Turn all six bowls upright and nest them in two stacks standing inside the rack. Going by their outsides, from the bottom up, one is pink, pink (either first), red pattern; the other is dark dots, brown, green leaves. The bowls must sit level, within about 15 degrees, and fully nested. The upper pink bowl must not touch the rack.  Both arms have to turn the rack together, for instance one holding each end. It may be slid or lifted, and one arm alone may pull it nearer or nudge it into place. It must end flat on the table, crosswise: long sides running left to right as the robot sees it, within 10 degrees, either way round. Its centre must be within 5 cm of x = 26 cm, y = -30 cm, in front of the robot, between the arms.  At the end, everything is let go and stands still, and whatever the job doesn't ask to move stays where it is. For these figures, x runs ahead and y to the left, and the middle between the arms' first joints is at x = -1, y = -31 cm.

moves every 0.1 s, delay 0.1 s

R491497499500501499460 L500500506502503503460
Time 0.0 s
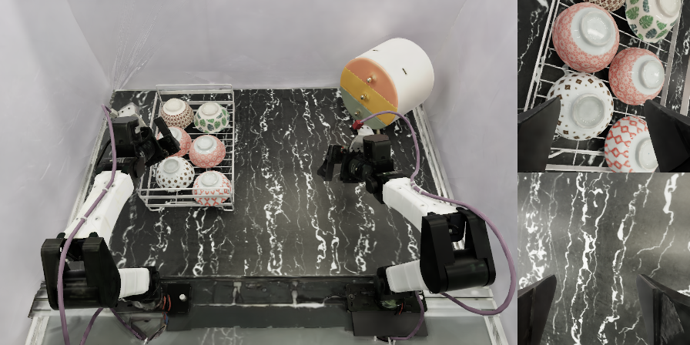C558 R553717389461562568592534521086 L430699394505558581590463521087

R483495498499501497460 L500499511504507506460
R471491497499502496460 L500499520507512512464
R462485498499503494479 L500496528510517516492
R460478502500506494484 L501492533512520518495
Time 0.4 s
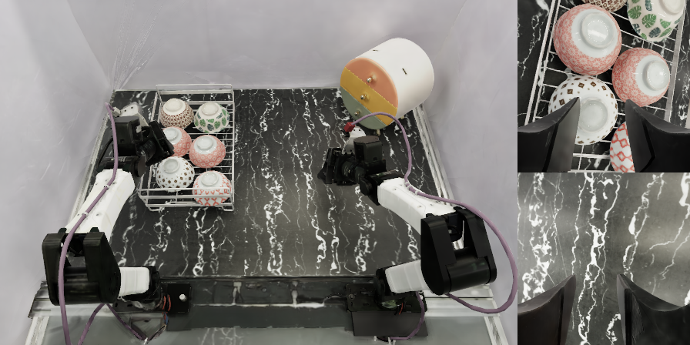C558 R545718386461566565592532523035 L429702397506558581594469515041

R461477504500508493493 L502488536514522519500
R464482503499509492500 L502482538516523519500
R466486501498510491500 L501476541519524519500
R467487500497510491500 L500472543520524519500
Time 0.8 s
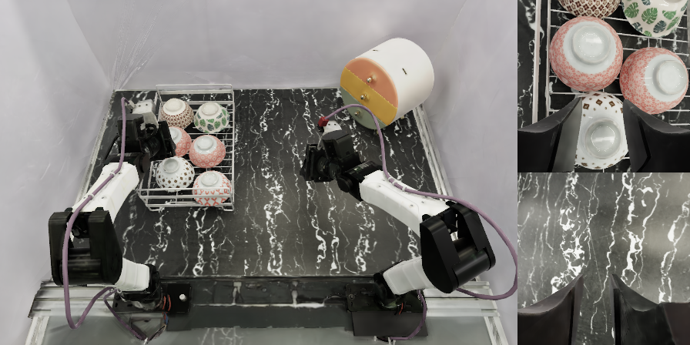C558 R531712386465567565594527523028 L430706403512557581598482498041

R467486500498510491500 L500471544521524519500
R467485501498510492500 L501472543520524520500
R467485500499510491500 L502473542520524520500
R466485499499510491500 L501473541520524520500
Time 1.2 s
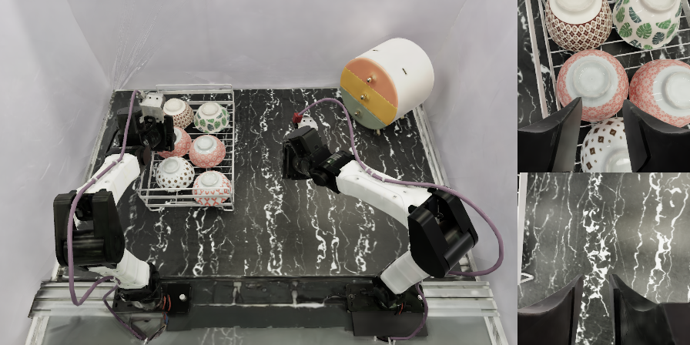C558 R518708385472572564596521519028 L429705413521551584597499477041

R467485498499510490500 L501473540520524520500
R467486497499510490500 L500474540519524520500
R469487497498510490500 L501475539519525520500
R469489497498509490500 L501476538519525519500
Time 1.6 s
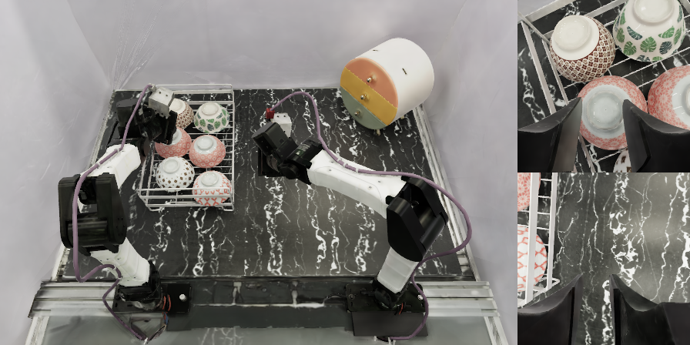C558 R501703384479575563598514515028 L428704424531546583587521456041

R470490496498509489500 L502478537519525519500
R470492496499509489500 L502479535518525519500
R470494496499508488500 L503479535518525519500
R474504498499508488500 L503480534518525520500
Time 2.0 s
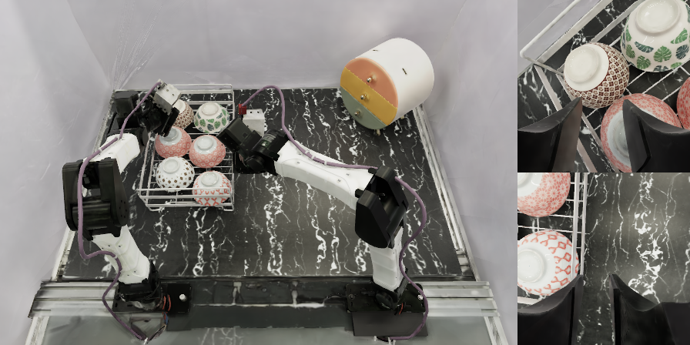C558 R486699383486577562599509511028 L428703434541542581572540443041

R478513501499508487500 L503483533517524520500
R493515501499507488500 L504488530515524519500
R505510500500506490500 L504491529513524519500
R513502499501505493500 L504492528513524519500
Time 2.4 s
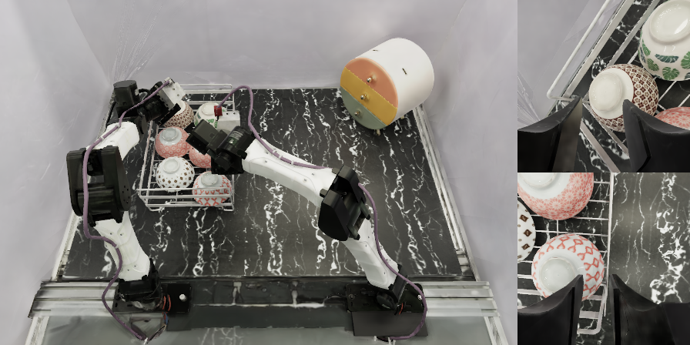C558 R477704384493580560600503508028 L428701443548540578553558438041

R512492501503504496500 L504493527512524519500
R508490503504503497500 L505495523511524518500
R507490503504503498500 L506497519510522515500
R505490503504502498500 L506498514508519513500
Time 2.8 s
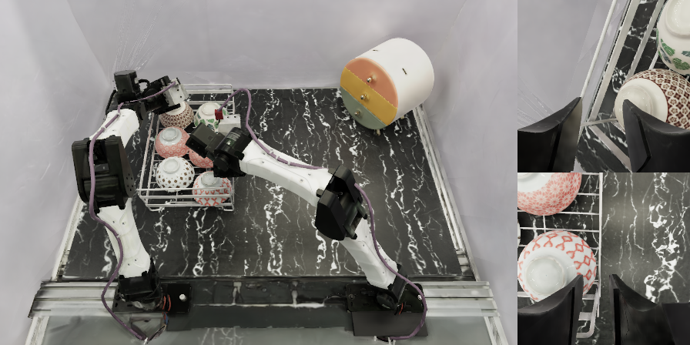C558 R480705383497580559600499506028 L429701452555542572529572437041

R502492502503502499500 L505498507505514508500
R501494501 L506497505504512506500
R499497500 L506496504504511505500
R499502498 L507495507505511505500
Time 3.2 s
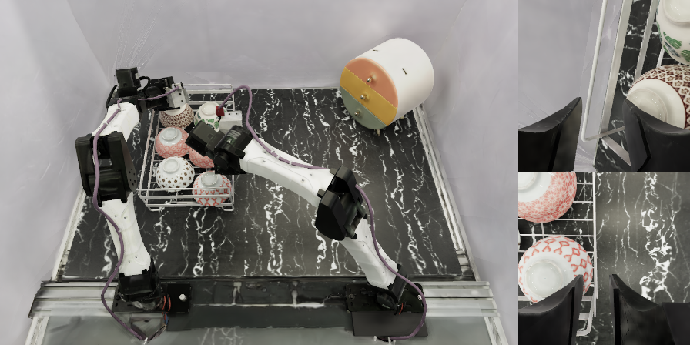C558 R481702384500578562600498503028 L430702456559545567512577438041

R499502498 L507496507505511505500
R499502499 L508497507504511505500
R500502500 L508497505504510504500
R500502500 L508495503503508502500
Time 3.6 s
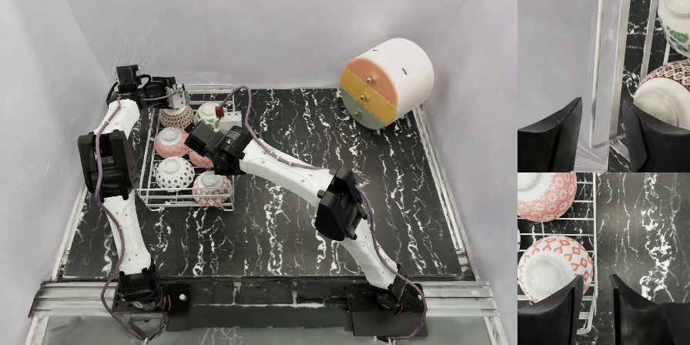C558 R481702384500578562600497503028 L430703459560546565503580440041

R500502500 L508495500502507500500
R500502500 L507493500501506499500
R499502500 L507492500501505498500
R500502500 L507492500501504498500
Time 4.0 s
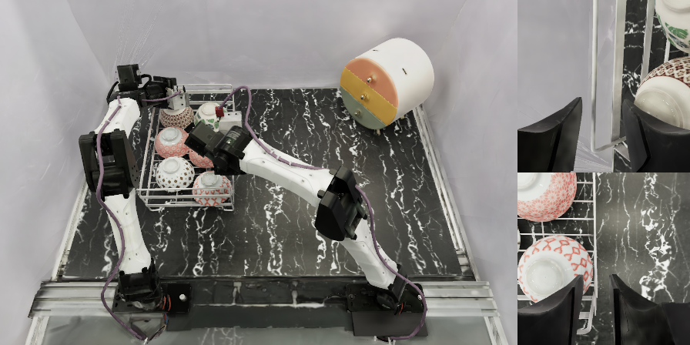C558 R481702384500578562600497503028 L430703459561547564500581441041

R500502500 L507493499501504497500
L505494500501504498500
L503495500501503498500
L503497500
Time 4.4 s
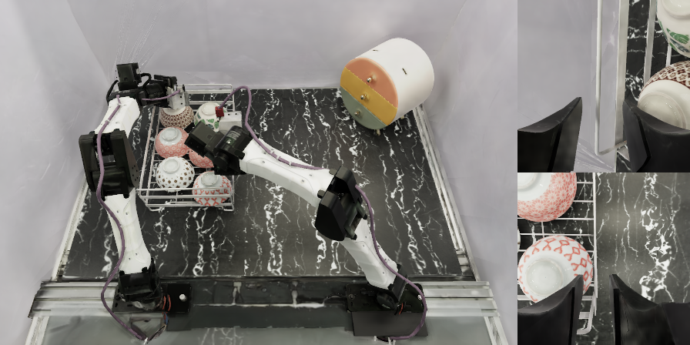C558 R481702384500578562600497503028 L431701459564545563500581442041

R499502500 L502501499
L500502499
L499502500
L499502500
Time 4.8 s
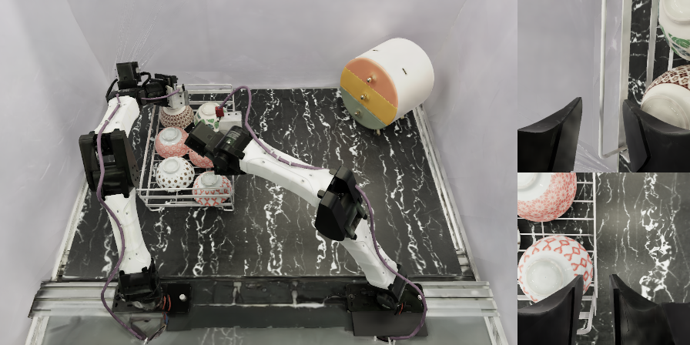C558 R481702384500578562600498503028 L432701459565545562500581442041

L499502500
L499502500
L499502500
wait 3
R499509500 L504503504
R498516501 L508505509
R497525503 L513508514
R497526504 L515506518
R495522506 L516502517
R495519507 L513497516
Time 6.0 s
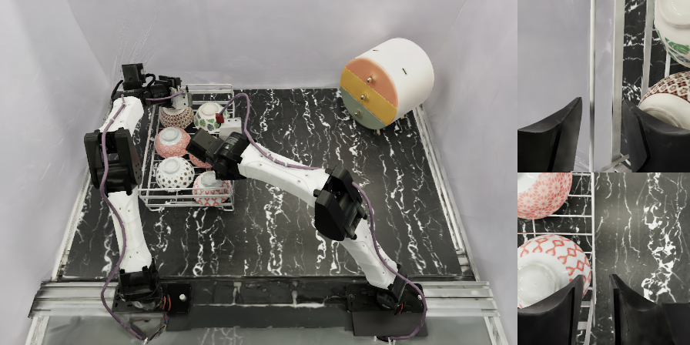C558 R481710383501579561600496504028 L436706462566546560499580440041

R495515507 L508494514
R497514507 L504493513502497501500
R499510506 L502494509502497501500
R500509506 L503495508
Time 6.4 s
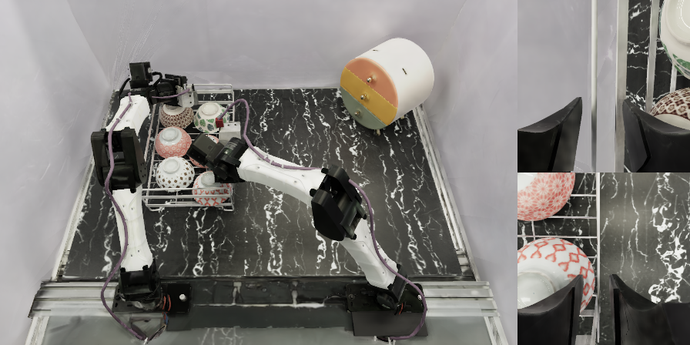C558 R479714384499579562600498504028 L438707465565546560498581441041

R501509506 L504497508
R501510505 L505497508
R502509504 L504496508
R502507503 L504496508
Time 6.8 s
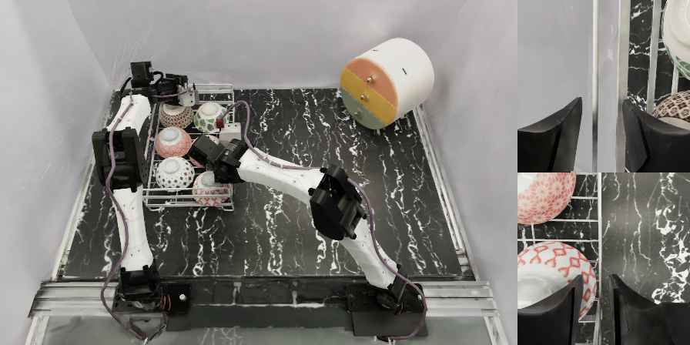C558 R479716385499578562600499503028 L438707465565546560499580440041

R502504503 L504496508
R502503502 L504496508
R502503502500500499489 L504496508502499501484
R502503502500500499489 L504496508502499501484
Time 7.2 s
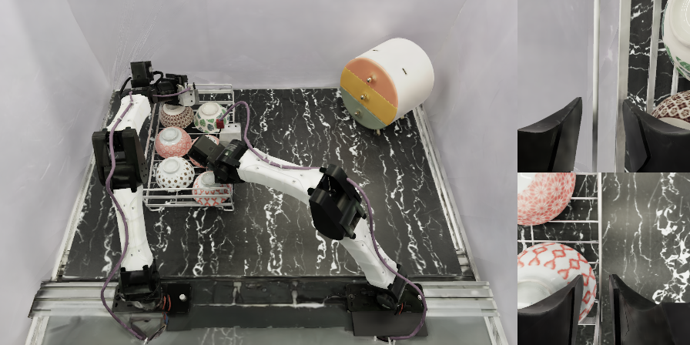C558 R479716385499578562600499503025 L438707465565546560500579439037

R502503502500500499492 L503495508503499501488
R502503501 L502492507505499501500
R502502501 L501492505505499502500
L500492505505499502500
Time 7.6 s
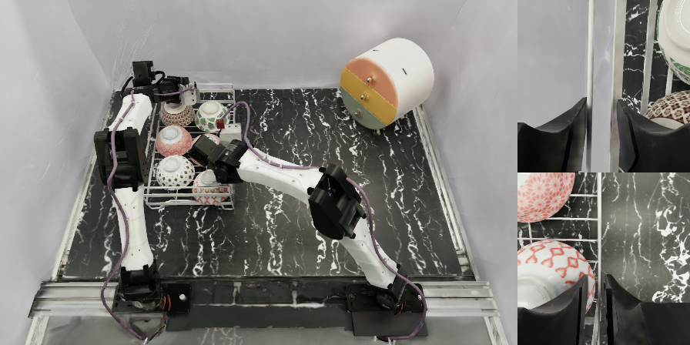C558 R479717386500579562600498503017 L439708466565547560500578438028

R500499500500500500492 L500492505505499502484
R500499500500500500492 L501492505505500501490
R500499500500500500494 L501492505505500502490
L501492505505500502490
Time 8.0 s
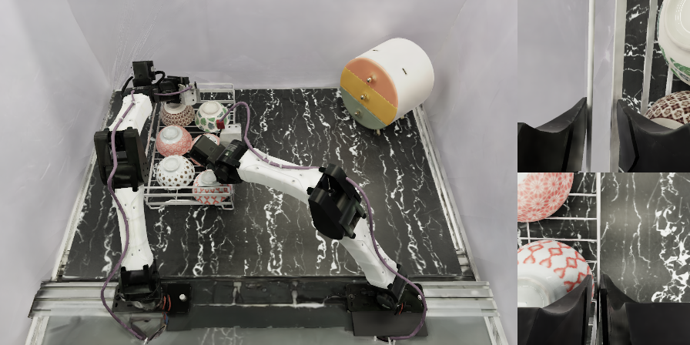C558 R479717386500579562600498503009 L439708466565547560500578438028

L500492505505500502490
L500492505505499501490
R500499500500500500491 L500492505505499501490
R500499500500500500491 L501492505505500501490
L501492505505500502490
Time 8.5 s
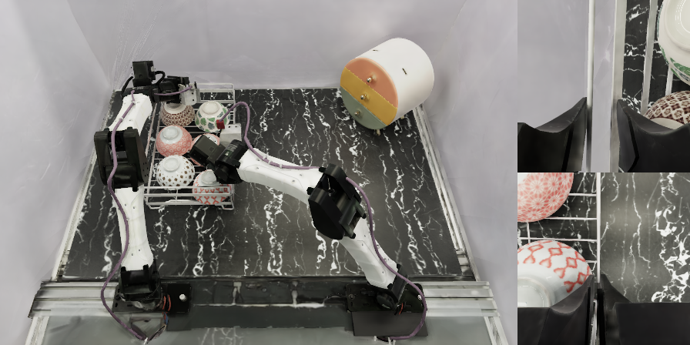C558 R480717386500579562600498503002 L439708466565547560500578438028

L501492505505500502490
L500492505505500501490
L500492505505500501490
R500496499 L499491503505500501490
R500493498 L497490501505500501490
R500494498 L497490501505500501490
R500494498 L497490501505500501490
R500494499 L497490501505500501490
R500494499 L497490501505500501490
R500494499 L497490501505500501490
R500494499 L497490501505500501490
R500494499 L497490501505500501490
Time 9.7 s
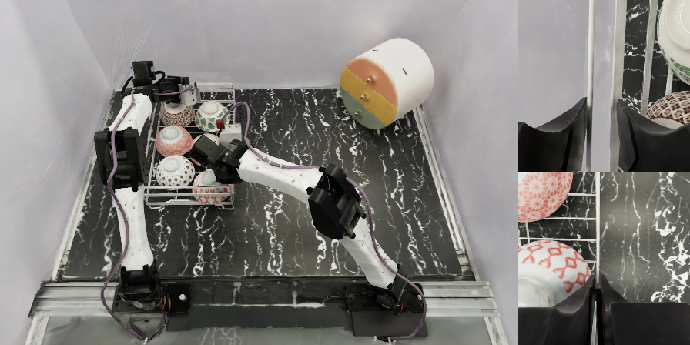C558 R479717386500579562600497503002 L439708466565547560500578438028

R500494499 L497490501505500501490
R500494499 L497490501505500501490
R500494499 L497490501505500501514
R500494499 L497490501505500501506
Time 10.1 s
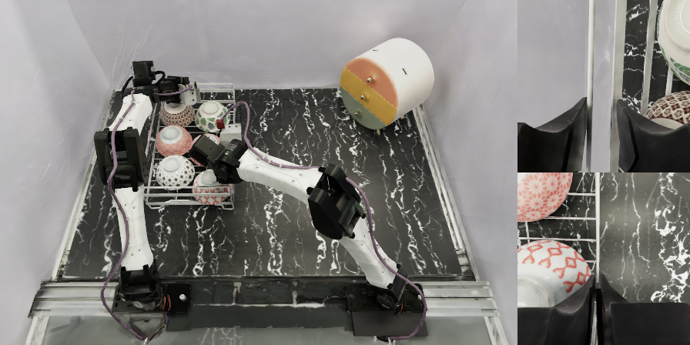C558 R480717386500579561600497503002 L439708466565547560500578438028

R500494499 L497490501505500501505
R501495500 L497493499
R501494500 L497493499503499501500
R501495500 L496492499503499501500
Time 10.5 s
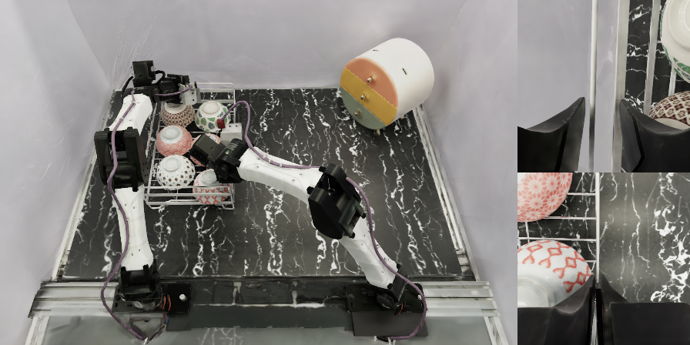C558 R480717386500579561600498503002 L439708466565546560500579439034

R501495500 L496492499503499501500
R500495500 L496492499
R500495500 L496491499
R500495500 L496490499
R500495501 L496489499
R499495501 L496489499
R499495501 L496489499
R500495501 L496489499
R499495501 L496489499
R499495501 L496489499
R499495501 L496489499
R499495501 L496489499
R499495501 L496489499
R499495501 L496487497
R499495501 L496485495
R499495501 L496483495
R499495501 L496480495
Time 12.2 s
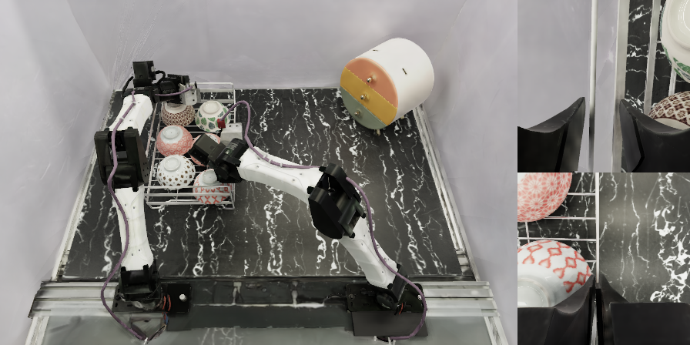C558 R480717386500579561600498503002 L439708466565546561500580440034

R499495501 L496480496502499502494
R499495501 L496479497502499501494
R499496501 L496479498502499501490
R500496500 L495478501503499501493
